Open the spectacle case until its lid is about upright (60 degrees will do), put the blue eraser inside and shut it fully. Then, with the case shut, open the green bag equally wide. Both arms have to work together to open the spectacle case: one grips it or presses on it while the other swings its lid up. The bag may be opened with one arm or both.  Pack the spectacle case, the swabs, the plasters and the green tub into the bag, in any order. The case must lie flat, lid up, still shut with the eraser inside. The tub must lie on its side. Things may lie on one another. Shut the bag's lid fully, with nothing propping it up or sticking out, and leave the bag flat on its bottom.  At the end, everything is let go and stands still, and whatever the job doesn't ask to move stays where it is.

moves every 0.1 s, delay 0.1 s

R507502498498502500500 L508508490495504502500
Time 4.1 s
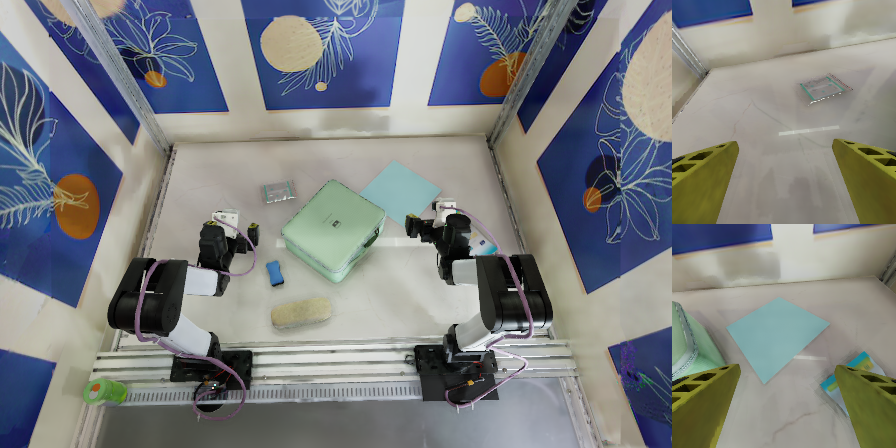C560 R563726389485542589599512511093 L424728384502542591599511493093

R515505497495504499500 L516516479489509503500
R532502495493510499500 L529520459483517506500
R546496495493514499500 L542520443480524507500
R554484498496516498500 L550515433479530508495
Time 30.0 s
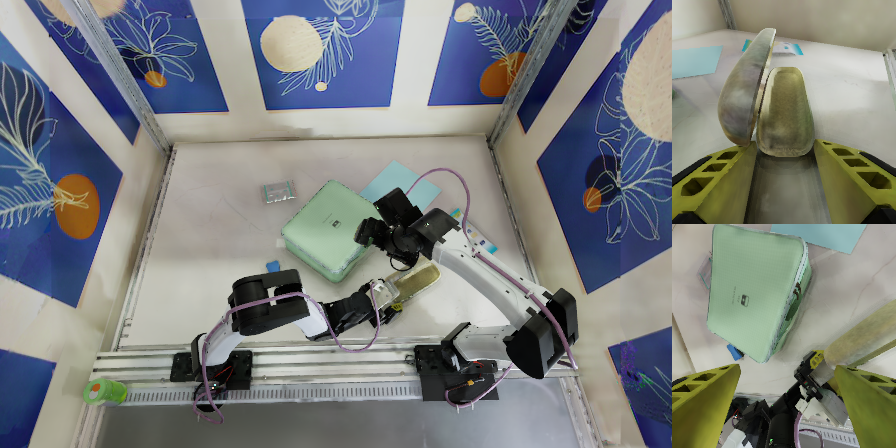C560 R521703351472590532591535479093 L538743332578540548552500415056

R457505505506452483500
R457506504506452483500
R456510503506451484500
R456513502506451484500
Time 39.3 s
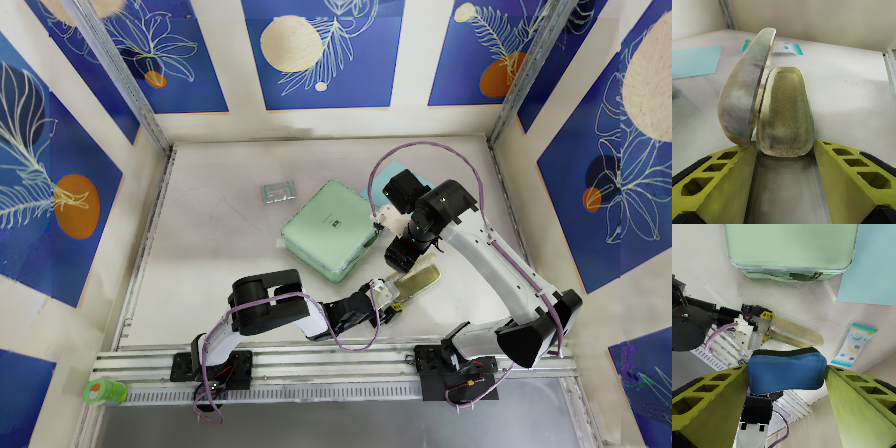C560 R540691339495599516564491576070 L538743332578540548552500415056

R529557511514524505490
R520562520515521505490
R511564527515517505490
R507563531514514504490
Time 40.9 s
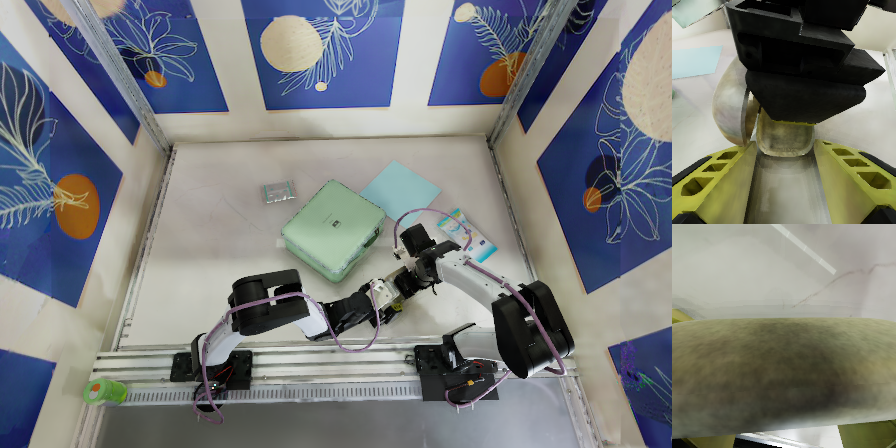C560 R552741341500598518586491550070 L538743332578540548552500415056

R502498507505500499512
R502499507505500499500
R502498507505500499500
R502498507505500499500
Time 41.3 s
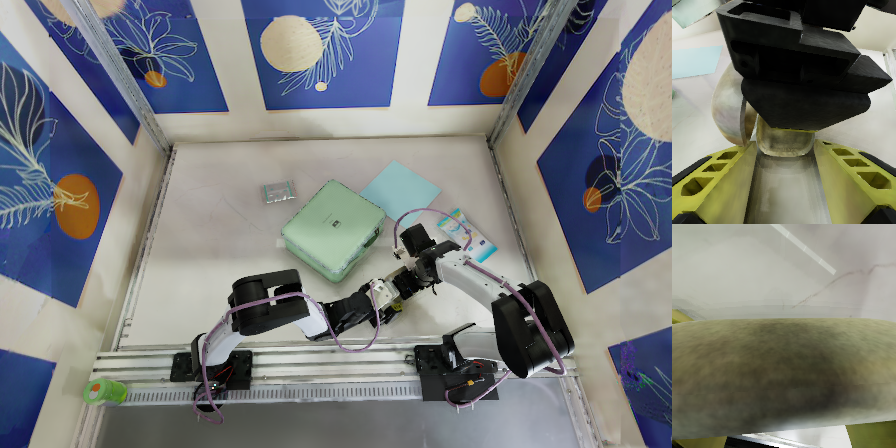C560 R552741341500598518586491550082 L538743332578540548552500415056

R503498504504500498500
R503499501502500498500
R507491491499500498500
R510483482496500497500
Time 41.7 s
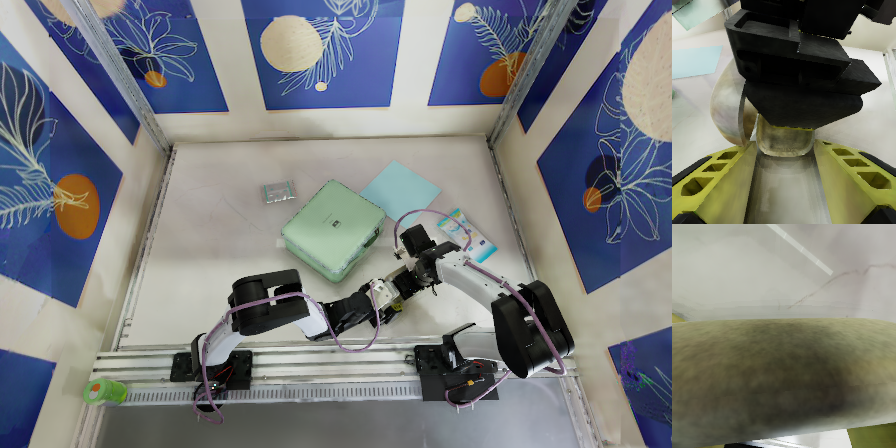C560 R553741342502598520586489549082 L538743332578540548552500415056

R512466475495499498500
R513453469493499499500
R500445489488500502500
R487445506483500504500
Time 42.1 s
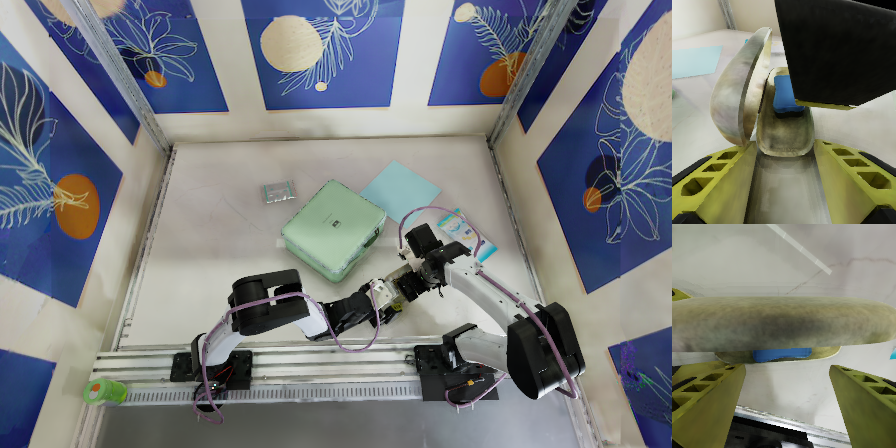C560 R555732338502598519586488549082 L538743332578540548552500415056

R482459517483499504500
R483472517487498504500
R492484500490498503500
R496489493492498502500
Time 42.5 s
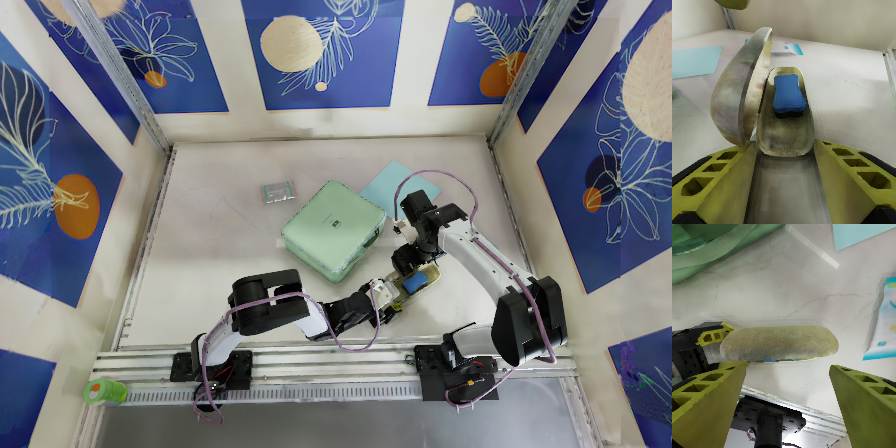C560 R550720348500599512587495548082 L538743332578540548552500415056

R499493489493498501500
R499495489494498501500
R498494492495498502500
R498494493496498502500
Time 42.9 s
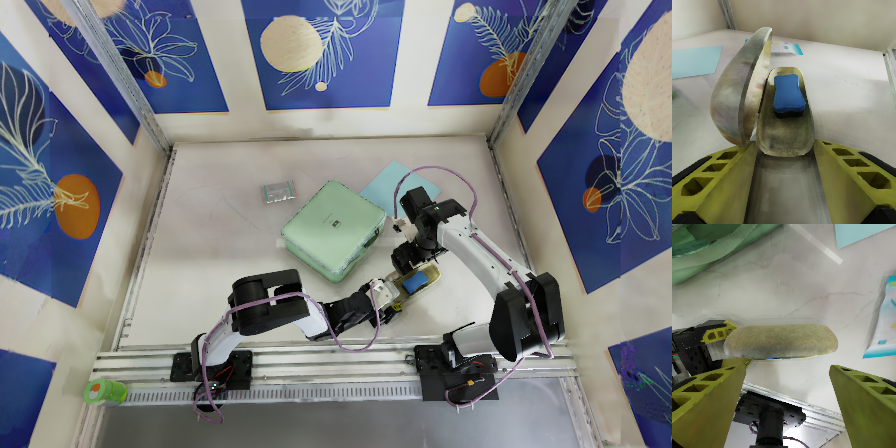C560 R550719348500600509587496548082 L538743332578540548552500415056

R498495494496498502500
R499497495497499501500
R500499497
hold
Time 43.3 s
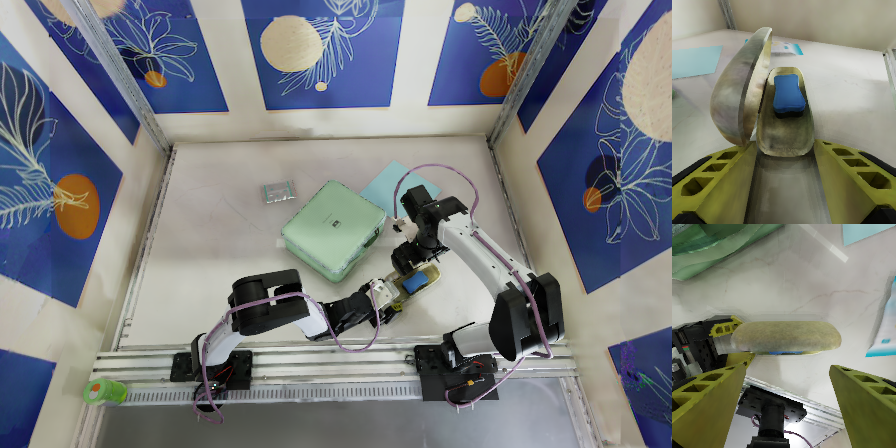C560 R549718346498600505587499550082 L538743332578540548552500415056

hold
hold
hold
R495501510502500500460
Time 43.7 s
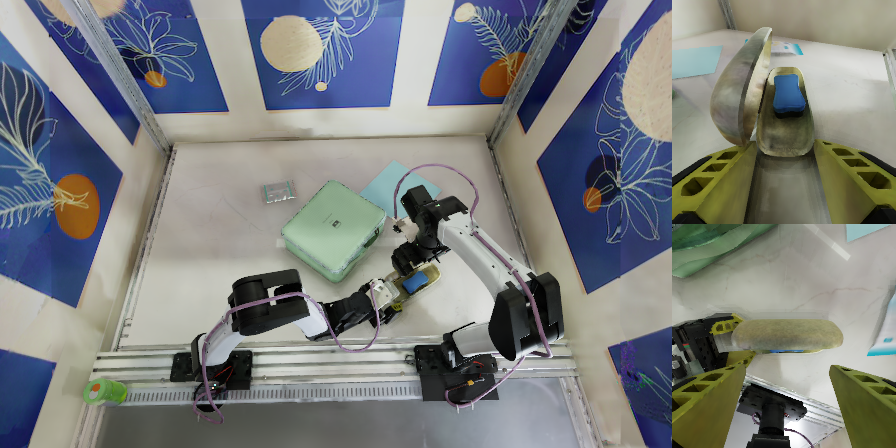C560 R549718346498600504587499550082 L538743332578540548552500415056

R491502518503501501460
R482508533503500501460
R475512545505501502460
R480522536505500502468
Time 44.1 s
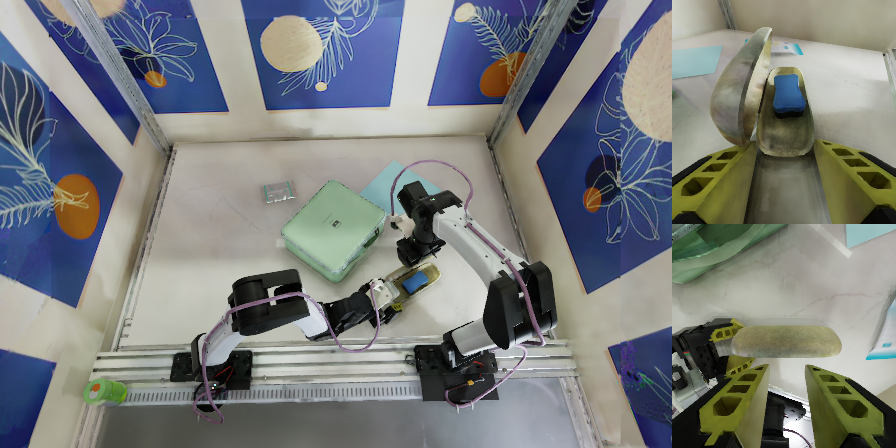C560 R547719350499600502587500550021 L538743332578540548552500415056

R488530520506500502491
R501522492504500501500
R511517473501500500500
R515509469
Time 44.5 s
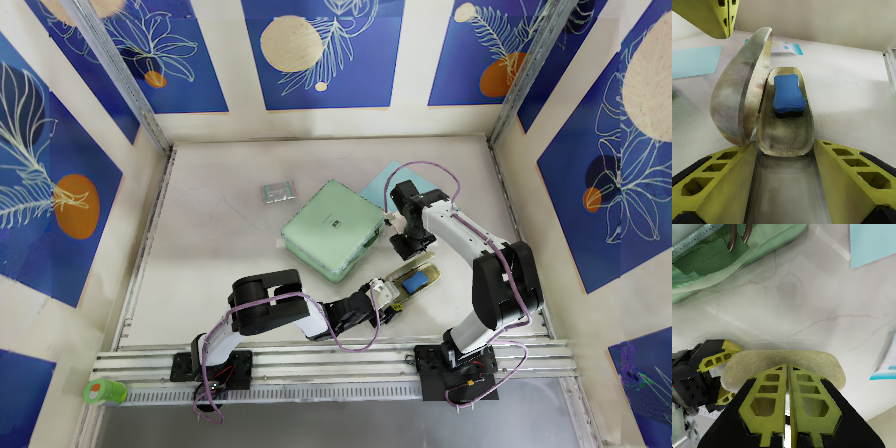C560 R546728352500600501587500550000 L538743332578540548552500415056

R515504471505500502500
R515510472504500501500
R515515473503500501500
R511519482503500501500
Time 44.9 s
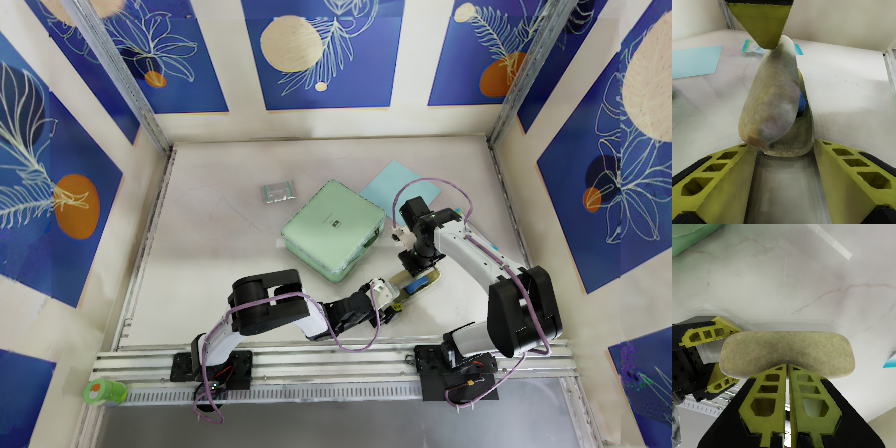C560 R550728344498600504587499550000 L538743332578540548552500415056

R506519491504500501500
R502520499504500501500
R500521501504500501500
R499516502503500501500
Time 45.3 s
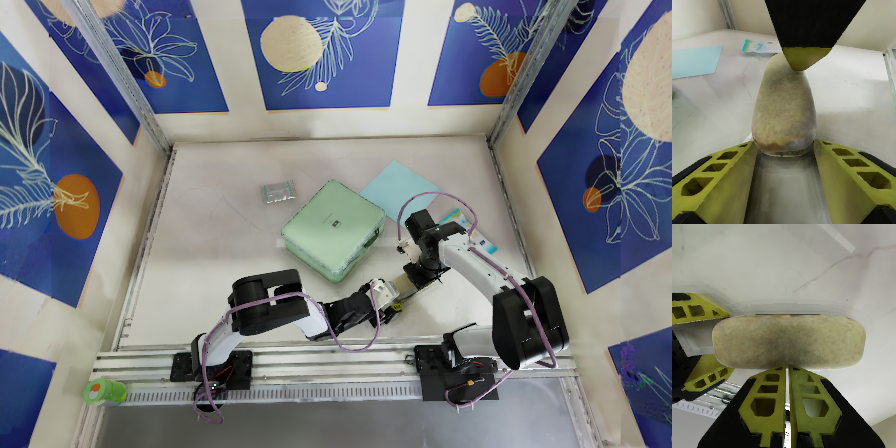C560 R553733339499600502587500550000 L538743332578540548552500415056

R500511502
R499508503
R500507501
R500507500
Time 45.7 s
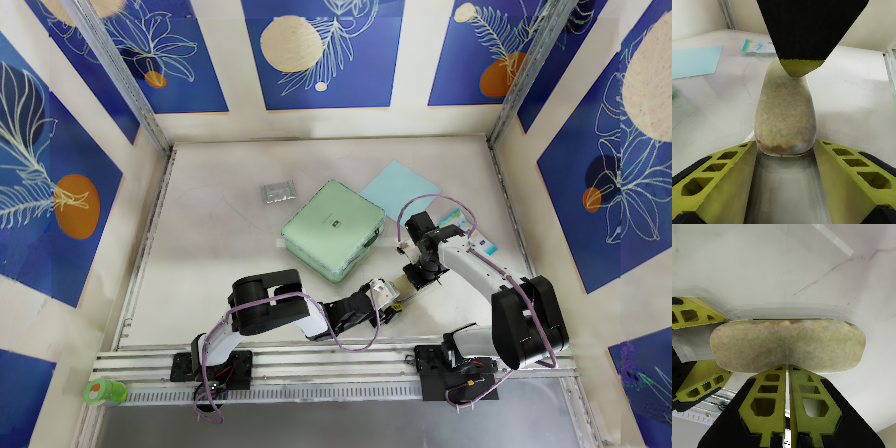C560 R553735340498600504587499550000 L538743332578540548552500415056

R500508499
R501508498
R501507498
R501503498500500500500
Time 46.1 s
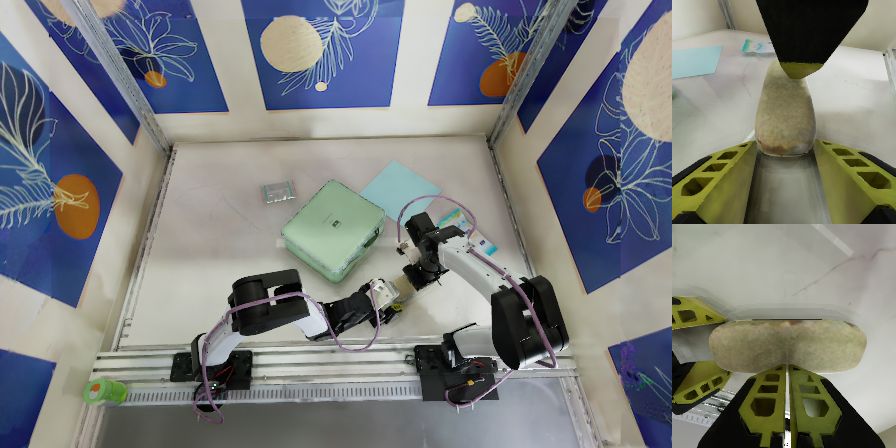C560 R553735339498600504587499550000 L538743332578540548552500415056

R501500497
R502497495499500499500
R503494492498500499500
R503481491
R503468491497500499500
R500464500501500500500
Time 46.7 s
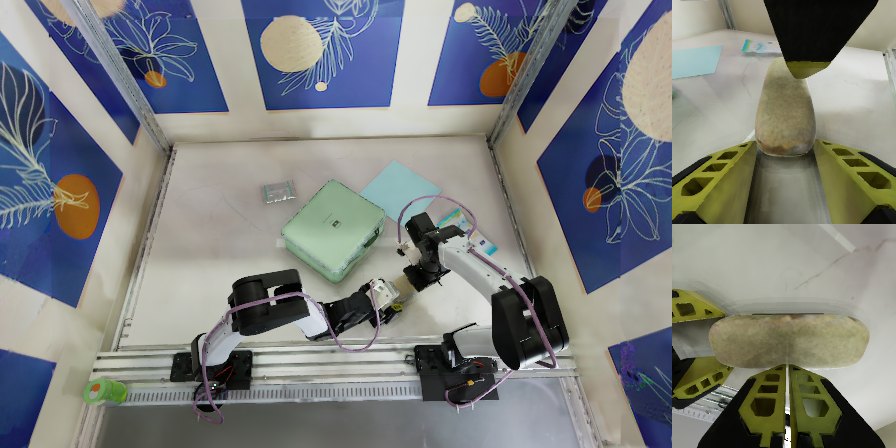C560 R554734338499600502587500550000 L538743332578540548552500415056

R498468504504500501500
R500481499
R501489496
R501493496
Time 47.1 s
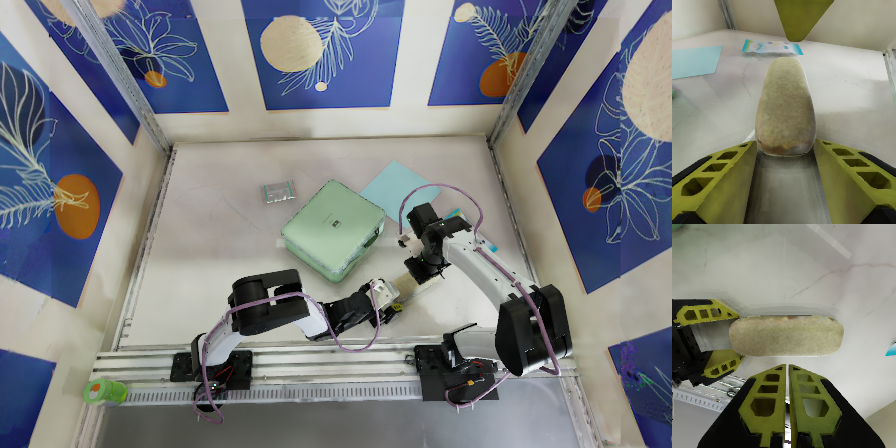C560 R553726340498600505587499550000 L538743332578540548552500415056

R501493498
R501493499
R500493499
R500494500
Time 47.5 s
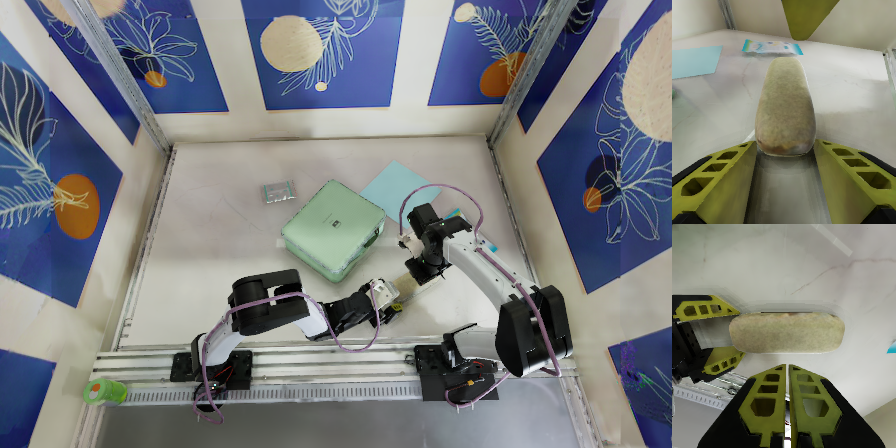C560 R553726339498600504587499550000 L538743332578540548552500415056

R500496501
hold
hold
hold
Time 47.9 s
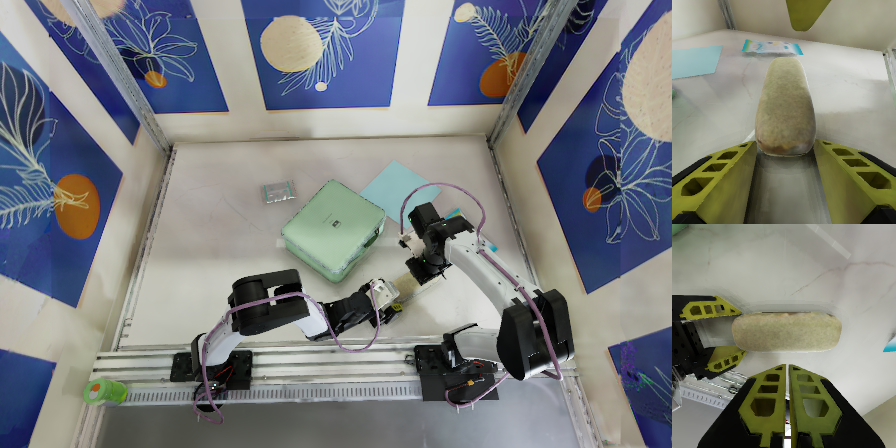C560 R553725339498600505587499550000 L538743332578540548552500415056

hold
R492493501495501507500 L500500500500500500522
R483486501489502514500 L500500500500500500522
R471473516483507525500 L501498502501500499513
R463468528478510532500 L499499505
